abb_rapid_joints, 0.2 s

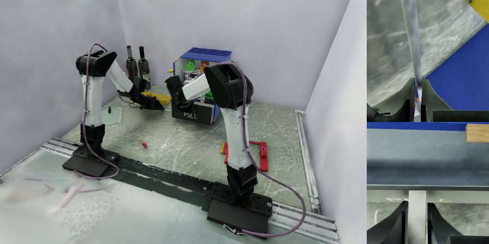R joints 53 109 71 -6 45 34, 361 4 108, 87 -2 -50, -2 -100 1, 12. L joints -4 110 48 14 15 -90, 431 201 27, 64 -30 -70, 73 -3 68, 4. Camera -447 -266 627, 77 29 -58, 35 -94 0
T_ROB_R: MoveAbsJ [53.4,109.4,70.7,-5.8,44.8,34.0], vmax, fine, tool0;
T_ROB_R: g_MoveTo 12.0;
T_ROB_L: MoveAbsJ [-4.3,109.7,48.5,13.9,14.7,-89.8], vmax, fine, tool0;
T_ROB_L: g_MoveTo 4.3;

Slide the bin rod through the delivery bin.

T_ROB_R: g_MoveTo 0.0;
T_ROB_L: MoveAbsJ [-4.3,109.3,48.7,14.1,14.7,-89.9], vmax, fine, tool0;
T_ROB_L: g_MoveTo 0.0;
